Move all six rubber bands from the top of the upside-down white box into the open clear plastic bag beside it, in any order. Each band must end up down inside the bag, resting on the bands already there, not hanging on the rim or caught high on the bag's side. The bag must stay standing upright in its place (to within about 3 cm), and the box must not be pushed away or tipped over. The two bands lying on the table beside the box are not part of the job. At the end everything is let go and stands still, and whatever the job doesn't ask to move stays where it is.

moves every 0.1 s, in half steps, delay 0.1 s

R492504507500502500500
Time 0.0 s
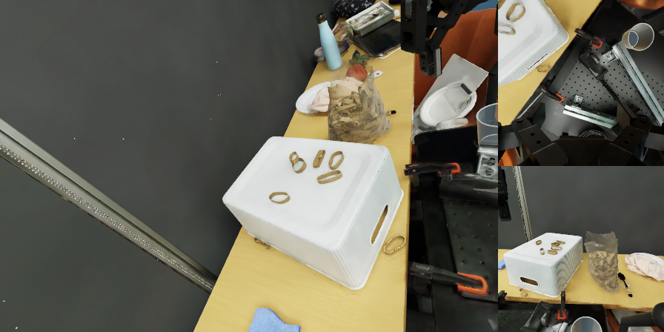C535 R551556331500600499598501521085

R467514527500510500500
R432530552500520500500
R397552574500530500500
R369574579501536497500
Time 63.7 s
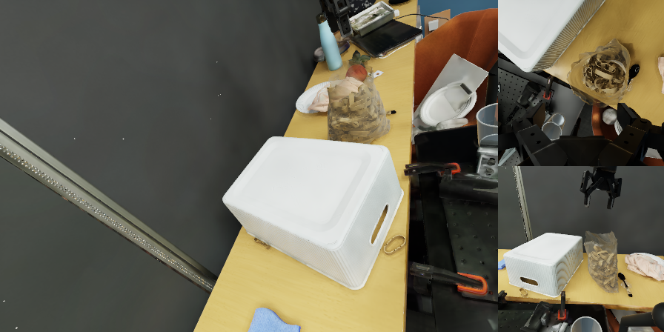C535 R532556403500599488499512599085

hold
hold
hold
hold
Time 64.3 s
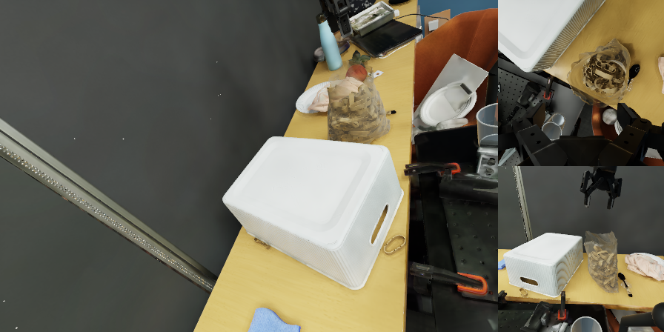C535 R532556403500599488499512599085

done
